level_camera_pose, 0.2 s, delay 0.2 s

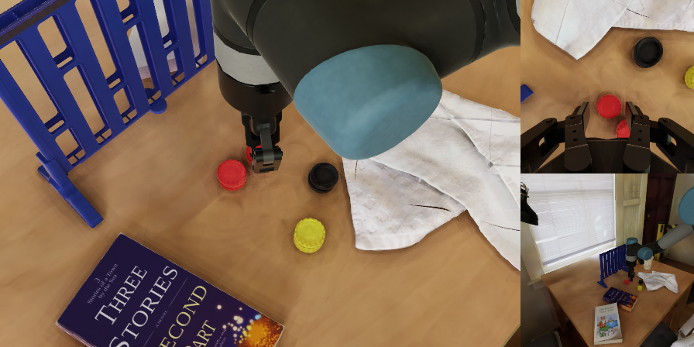R 2 509 297, 0 100 0, 14 0 -99, 43. Camera 536, 1 89 45, 100 -1 0
R500627324500600500514500401043

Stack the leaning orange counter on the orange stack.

R501629324500600500514500401043
